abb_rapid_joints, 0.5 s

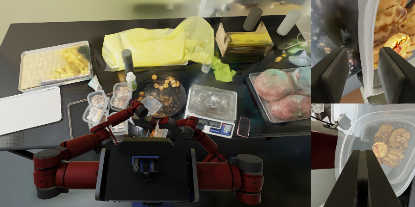R joints 123 -99 44 93 33 -83 -113, 351 -64 146, 17 62 -77, -10 -76 -64, 0. L joints -127 -119 143 -40 -37 80 -32, 362 23 45, -27 -27 -92, -29 -89 35, 31. Camera -106 -25 1313, 47 0 -88, 1 -100 0
T_ROB_R: MoveAbsJ [123.3,-98.8,44.0,93.5,33.5,-83.3,-112.6], vmax, fine, tool0;
T_ROB_R: g_MoveTo 0.0;
T_ROB_L: MoveAbsJ [-126.9,-119.2,143.3,-39.6,-36.9,80.2,-32.5], vmax, fine, tool0;
T_ROB_L: g_MoveTo 30.9;

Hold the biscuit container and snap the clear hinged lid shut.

T_ROB_R: MoveAbsJ [123.5,-100.0,43.3,90.4,32.8,-81.3,-112.2], vmax, fine, tool0;
T_ROB_L: MoveAbsJ [-127.0,-109.1,141.8,-63.4,-40.7,95.7,-38.5], vmax, fine, tool0;
T_ROB_L: g_MoveTo 29.1;
